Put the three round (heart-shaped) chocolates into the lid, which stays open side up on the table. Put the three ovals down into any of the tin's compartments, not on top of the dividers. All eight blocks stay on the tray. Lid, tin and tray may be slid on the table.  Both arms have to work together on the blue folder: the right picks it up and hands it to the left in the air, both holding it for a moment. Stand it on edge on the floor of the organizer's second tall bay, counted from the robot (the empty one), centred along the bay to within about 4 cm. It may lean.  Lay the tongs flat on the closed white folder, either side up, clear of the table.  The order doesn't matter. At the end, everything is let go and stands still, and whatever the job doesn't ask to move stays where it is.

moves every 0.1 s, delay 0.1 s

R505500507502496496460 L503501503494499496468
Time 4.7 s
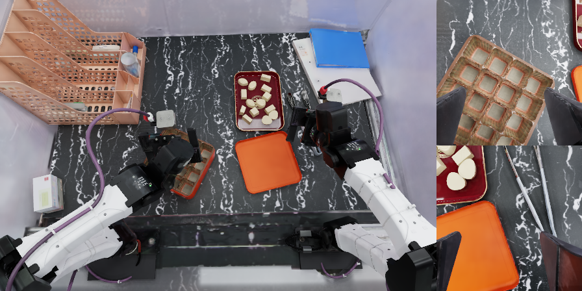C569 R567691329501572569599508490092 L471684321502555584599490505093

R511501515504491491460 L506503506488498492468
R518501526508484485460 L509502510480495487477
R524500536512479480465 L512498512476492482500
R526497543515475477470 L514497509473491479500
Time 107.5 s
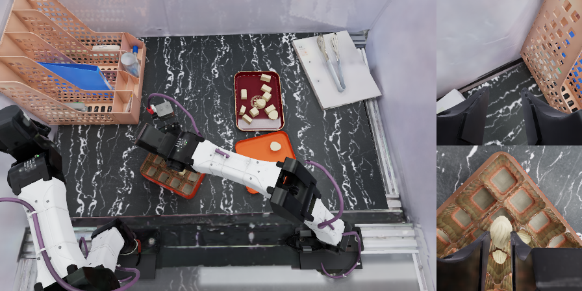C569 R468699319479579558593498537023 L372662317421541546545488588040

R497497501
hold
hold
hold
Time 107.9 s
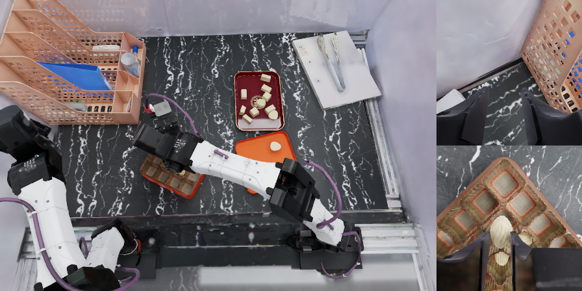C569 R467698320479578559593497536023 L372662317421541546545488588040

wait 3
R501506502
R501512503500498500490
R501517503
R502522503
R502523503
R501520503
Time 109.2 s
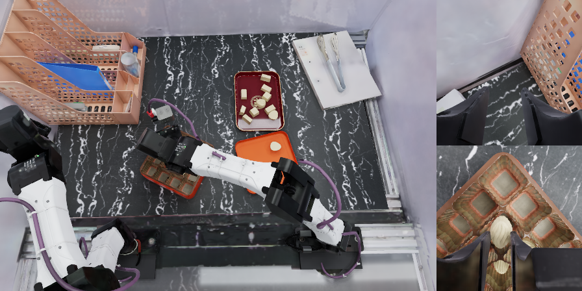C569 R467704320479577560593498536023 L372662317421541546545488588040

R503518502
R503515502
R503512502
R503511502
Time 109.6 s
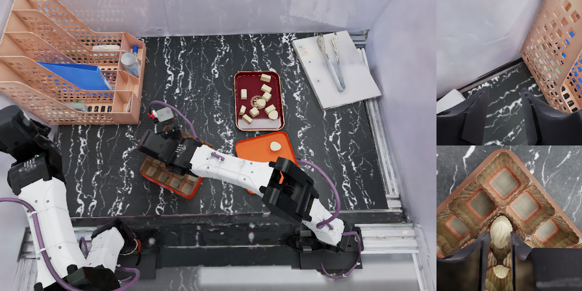C569 R467706320479577560593498536023 L372662317421541546545488588040

R503511502
R504510502
R504510502
R503509501
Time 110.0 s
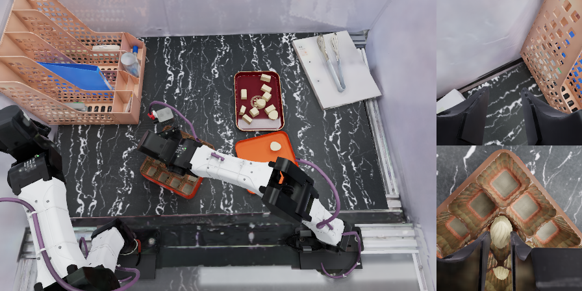C569 R466706320478577560593498536023 L372662317421541546545488588040

R501505500
R501504499
R502503499
R502503499
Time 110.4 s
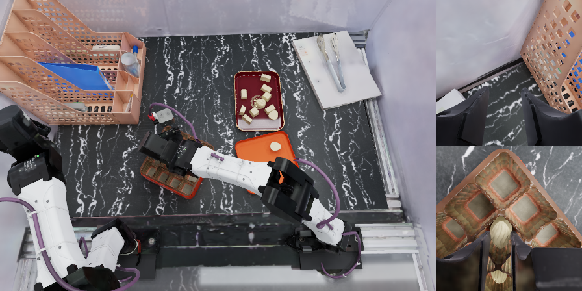C569 R467708320478577560593497538023 L372662317421541546545488588040

R502503498
R502503498
R502502498
R502502498
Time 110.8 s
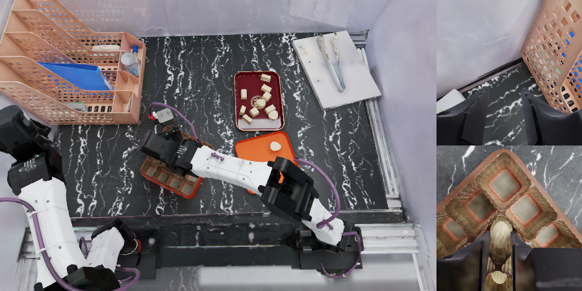C569 R467708320478577560592497538023 L372662317421541546545488588040

R502502498
R502502498
R502502498
R502502498
R502502498
R502502498
R502502498
R502502498
R502502499
R502502499
R502502499499500499514
R502502499499500499507
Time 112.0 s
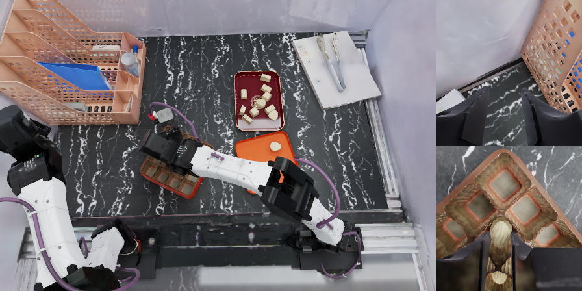C569 R466708320477577560592498538023 L372662317421541546545488588040

R502502499499500499506
R503502498
R503502498
R503502498
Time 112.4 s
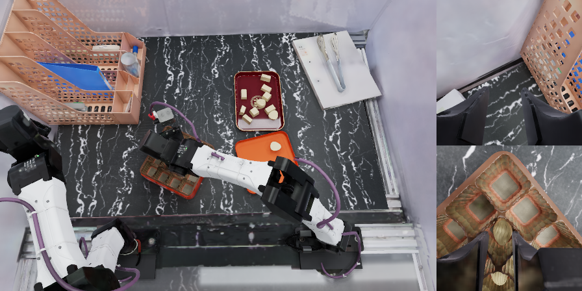C569 R466708321477577560593498538027 L372662317421541546545488588040

R503502499
R503502499
R503490499
R503477499
R503463499
R501449500
R502440507502502502500
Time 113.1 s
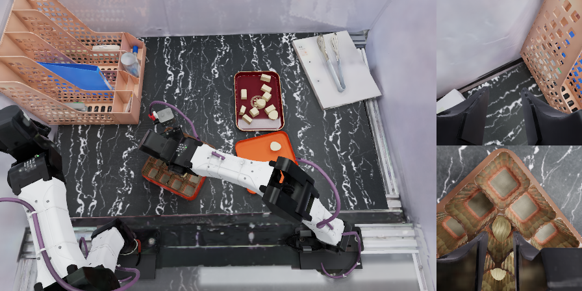C569 R468706319480580556592495539029 L372662317421541546545488588040

R504436513504503504500
R522450526503506504500
R538461537502509504500
R550466546501511505500
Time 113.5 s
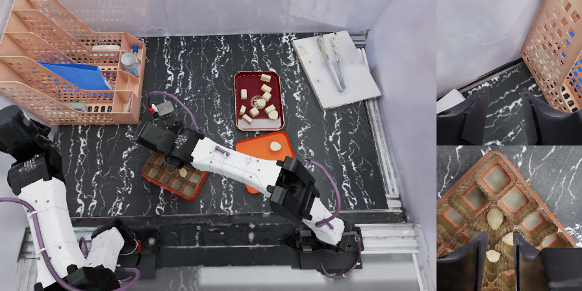C569 R471699319483582555592493538029 L372662317421541546545488588040

R555467549502512506500
R552467547503511507500
R548469545504509507500
R545471545504508507500
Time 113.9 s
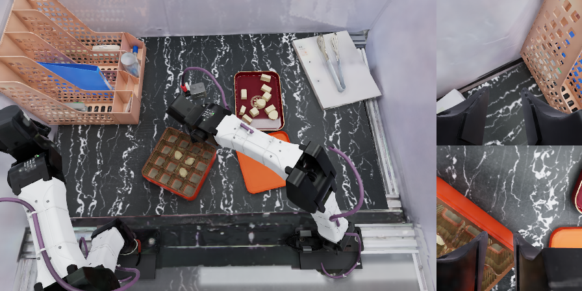C569 R493699333495586550597492523029 L372662317421541546545488588040

R545472548505508507500
R545473550505508507500
R546473550506509507500
R546473550506508507500
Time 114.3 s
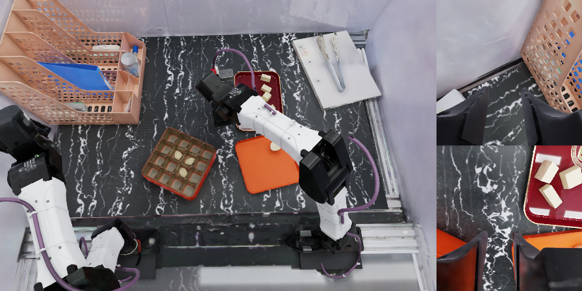C569 R511700344502589545599492512029 L372662317421541546545488588040

R547474550506508505500
R543480546507506505500
R538485544507504504500
R529494540508501503500
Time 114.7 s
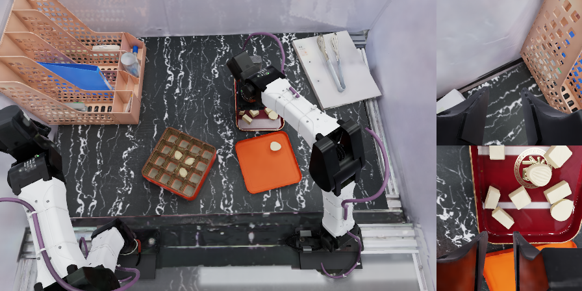C569 R528701355505591541600494500029 L372662317421541546545488588040

R523503539509499503500
R517508536509497503500
R514511534509497502500
R508505531510497502500
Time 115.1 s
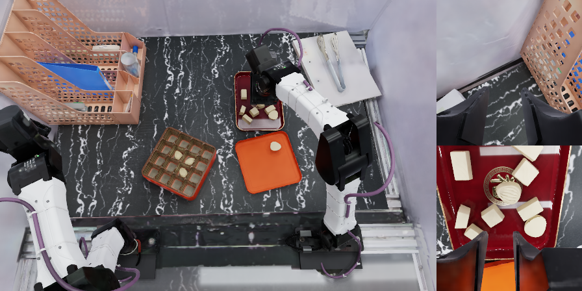C569 R538705361505591540600495499029 L372662317421541546545488588040

R503497530511498502500
R498490527511498502500
R496487525510499502500
R496487523510499502500
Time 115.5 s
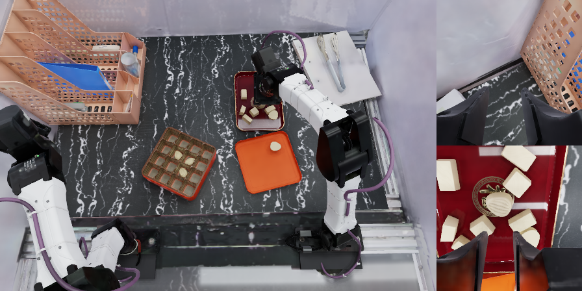C569 R540709363504591540600495500029 L372662317421541546545488588040

R497487522509499502500
R497486522510499502500
R497486522510500502500
R497486520509500502500
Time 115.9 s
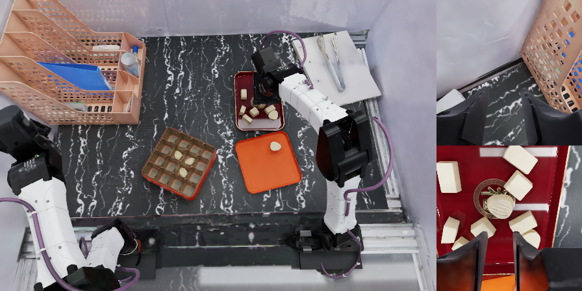C569 R540709364504591541600496501029 L372662317421541546545488588040

R498488516507500501500
R499489511505500501500
R499490508504501500500
R499492506503501500500
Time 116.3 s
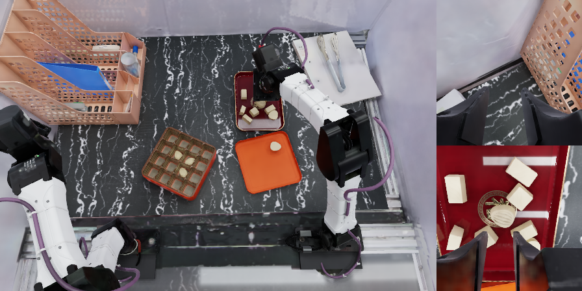C569 R539707367502589546600497501029 L372662317421541546545488588040

R500494503
R501497501
hold
hold
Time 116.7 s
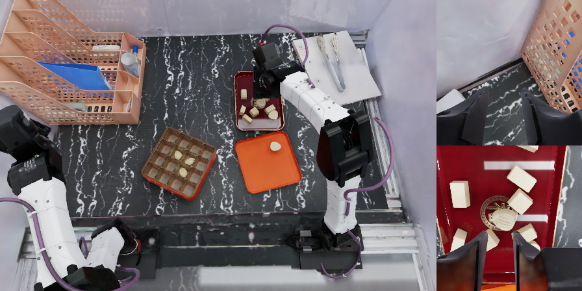C569 R539706369502588548600498501029 L372662317421541546545488588040

hold
hold
hold
R499505499499504500521
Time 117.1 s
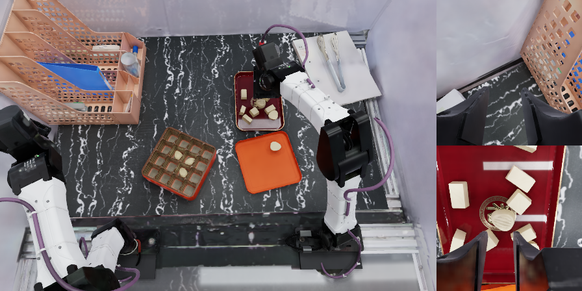C569 R539706369502588548600497501029 L372662317421541546545488588040

R498511500500509500521
R498515500499510500514
R498518500499510500500
R497521499499507500500
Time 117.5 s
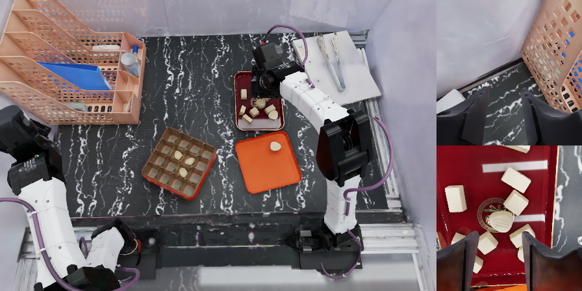C569 R540707369506587548600497494050 L372662317421541546545488588040

R496520499499504501500
R495516499
R496518496
R497522494
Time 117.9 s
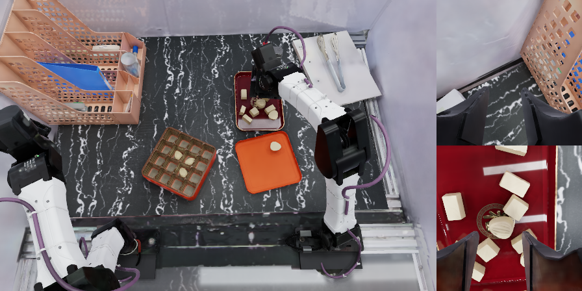C569 R540708371507587549599498490050 L372662317421541546545488588040

R497524493497501499500
R498527491496500499500
R498529490496500499500
R498528490496500499500
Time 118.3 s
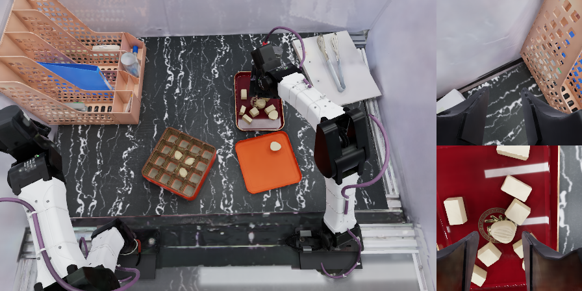C569 R540710372507586550599498490050 L372662317421541546545488588040

R498525490496500499500
R498522491496500499500
R498520490496500499500
R498519490496500499500
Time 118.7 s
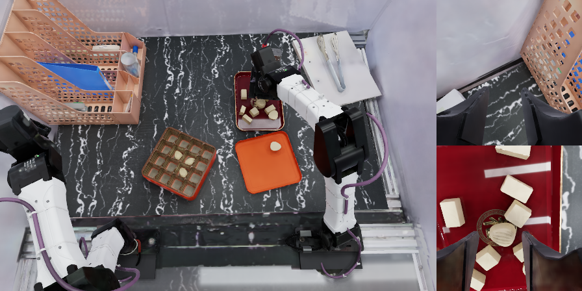C569 R540711372507586551599498490050 L372662317421541546545488588040

R498519489496500499500
R498519489496500499500
R498518490496500499500
R498511493
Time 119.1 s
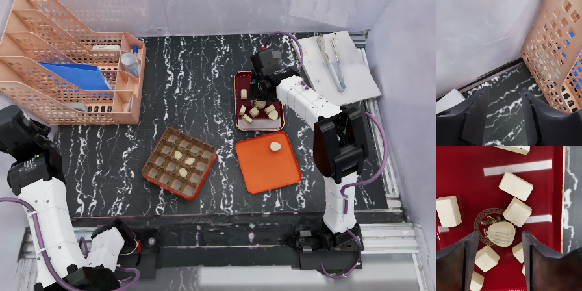C569 R540713371507587549599498490050 L372662317421541546545488588040

R498504498
hold
R500497501
R500497501
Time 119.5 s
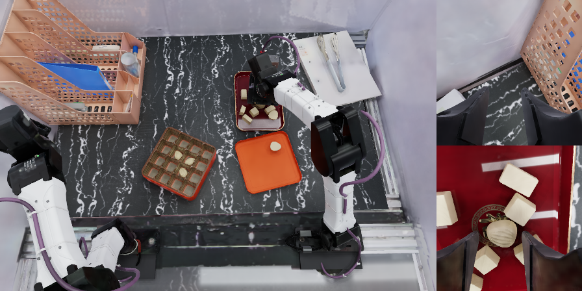C569 R539717369508588547599497490050 L372662317421541546545488588040

R500497501
R501498500
R501498500
R501498500
R501498500
R501498500
R501498500
R500498500
R500498500
R500497501
R500498500
R500498500
R500498500
R500498501500500500473
R500498501500500500473
R500498500500500500481
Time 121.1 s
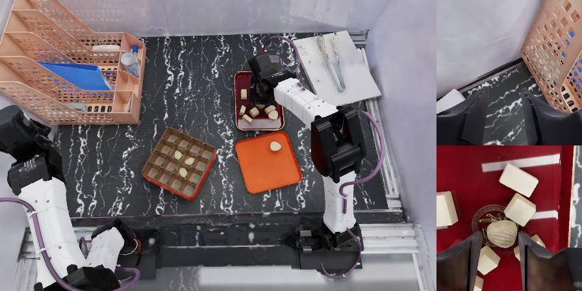C569 R539717369508588547599497490037 L372662317421541546545488588040

R500498500500500500491
R500498500500500500491
R500498500500500500491
R500498500
R500498500
R500485501
R500472500
R500458501
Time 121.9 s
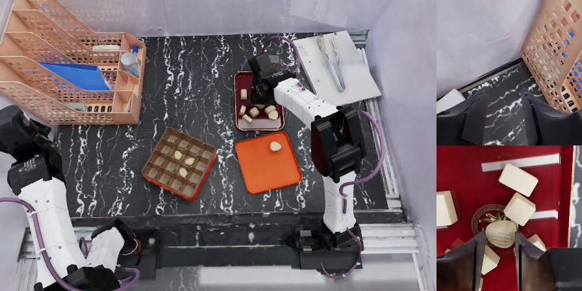C569 R539717368508588546599496490033 L372662317421541546545488588040

R499447503
R497446493
R497452481
R493472458
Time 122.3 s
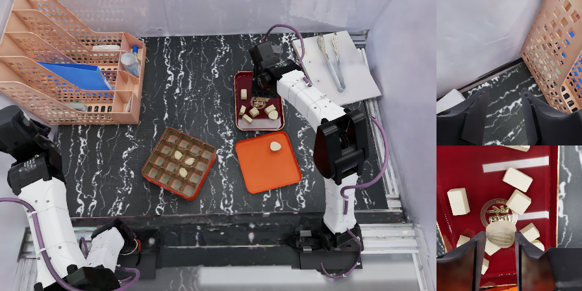C569 R539704369508588548599497490033 L372662317421541546545488588040

R488489442
R485505429
R483511431
R483510439502502501490
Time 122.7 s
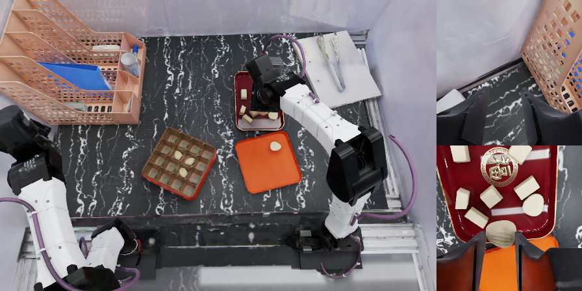C569 R537699353508589546600496492033 L372662317421541546545488588040

R484509441504503502490
R485509446504504502490
R486510450504504502490
R490517466504505501490
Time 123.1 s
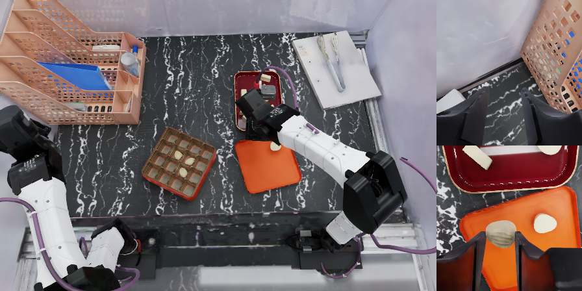C569 R532702329507589545600495494033 L372662317421541546545488588040

R494524478503505501490
R498530492502505500490
R499532499502504500490
R498530503502503500490
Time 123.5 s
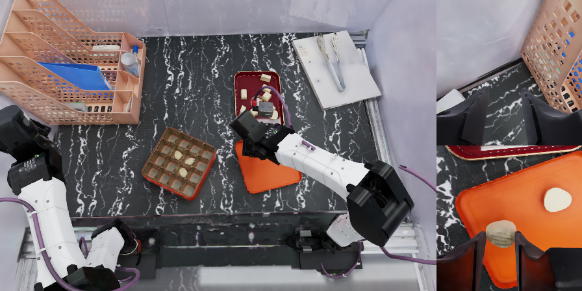C569 R531707320507588546600496492033 L372662317421541546545488588040

R498532503
R499530502
R499526501
R499519501
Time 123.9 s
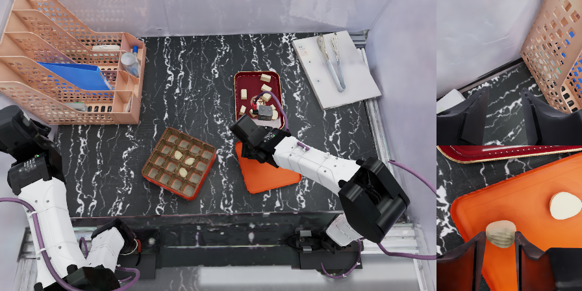C569 R530713321507588547599497490033 L372662317421541546545488588040

R500515500
R501514499
R502514498
R503514497
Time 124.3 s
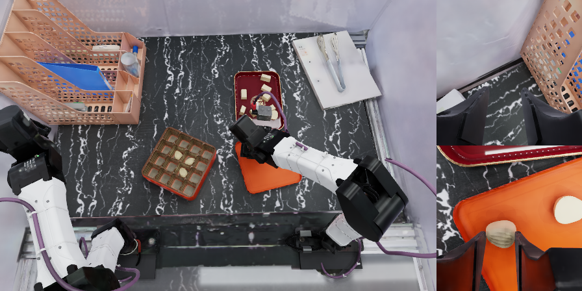C569 R529714322506587549599499490033 L372662317421541546545488588040

R503514497
R503513497
R502508498
R500503500
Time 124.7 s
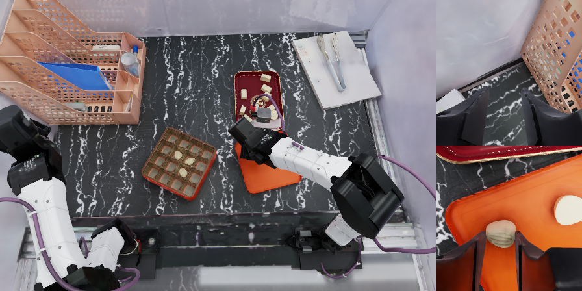C569 R530717321508588547599496490033 L372662317421541546545488588040

hold
hold
hold
hold
